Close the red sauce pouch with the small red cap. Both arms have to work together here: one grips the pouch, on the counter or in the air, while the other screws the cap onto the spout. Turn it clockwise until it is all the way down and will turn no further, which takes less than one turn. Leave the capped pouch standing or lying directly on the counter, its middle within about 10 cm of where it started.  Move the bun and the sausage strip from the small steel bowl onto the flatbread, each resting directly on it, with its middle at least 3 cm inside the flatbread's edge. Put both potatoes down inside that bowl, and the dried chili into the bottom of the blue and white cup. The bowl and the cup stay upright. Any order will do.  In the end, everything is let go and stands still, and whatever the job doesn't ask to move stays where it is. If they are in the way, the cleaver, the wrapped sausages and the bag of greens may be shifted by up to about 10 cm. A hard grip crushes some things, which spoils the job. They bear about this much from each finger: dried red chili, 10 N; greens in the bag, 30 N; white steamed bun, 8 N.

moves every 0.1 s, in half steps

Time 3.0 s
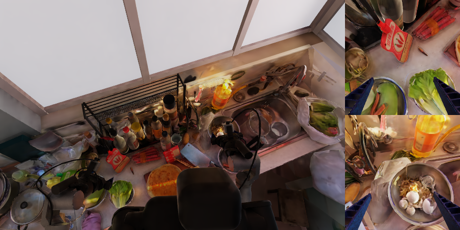C563 R564751352487559580598498517104e578746248 L407752292518583553594502466103e405695194

R507510495498498498500e508500497
R524536480491490491500e530496487
R551568459480482482500e557490476
R575588440472476477500e578482466
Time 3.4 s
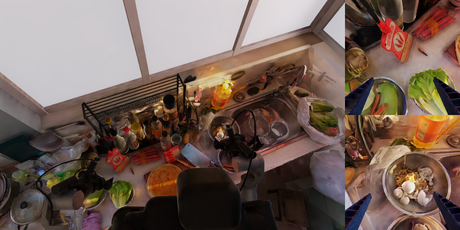C563 R570759347484567573596492528104e586744245 L407752292518583553594502466103e405695194

R589590423468472477500e591472457
R600582412466470478500e593462454
R596564410468472483500e587456457
R585544416473476487500e575454460
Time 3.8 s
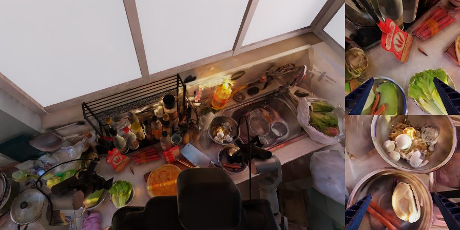C563 R586773332481582554586488549104e602738237 L407752292518583553594502466103e405695194

R565526434481480490500e558460468
R543514458488488495500e534474481
R518506482494496497500e513488493
R507502495
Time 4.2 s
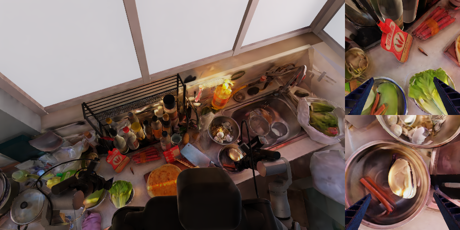C563 R595776322480587544581489558104e610732233 L407752292518583553594502466103e405695194

hold
hold
hold
R495526508500502500472
R488548515500506500472
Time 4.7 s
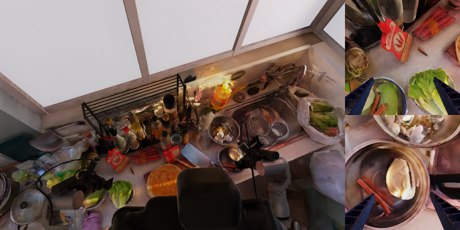C563 R595778323481587545581488557093e609732233 L407752292518583553594502466103e405695194

R487540509500504502484
R489532509
R493532509500504500500
R491532507
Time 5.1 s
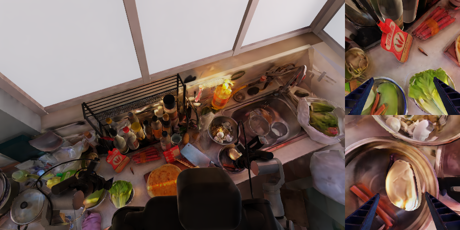C563 R593787325482587545583489555077e606735233 L407752292518583553594502466103e405695194

R491524507
R495518506
R495514506
R495512508
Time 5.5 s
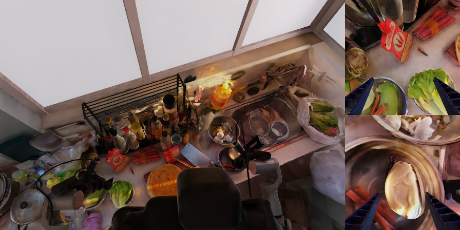C563 R592790326482587545583489554077e604736233 L407752292518583553594502466103e405695194

R495512506
R495512506
R495512506
R495512506
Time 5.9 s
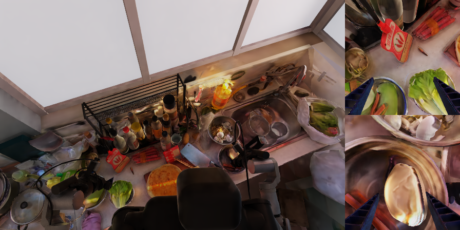C563 R592792327482587545583489555077e604737234 L407752292518583553594502466103e405695194

R498508504
R498504502
hold
hold
hold
